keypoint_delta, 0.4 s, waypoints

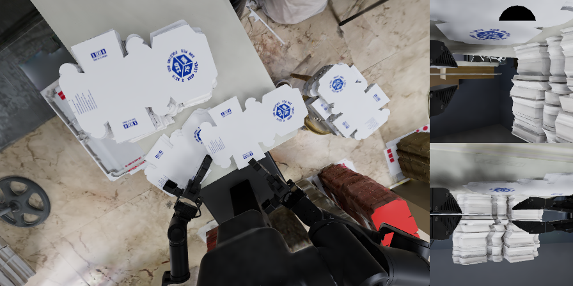R 148 707 -251, -74 0 67, 0 -100 0, 2. L -26 706 -240, 46 0 89, 0 -100 1, 26. Camera 781, 0 97 -24, 100 0 0

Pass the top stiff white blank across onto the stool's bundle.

R602504553567497552567506552 L451498430491506506485514505
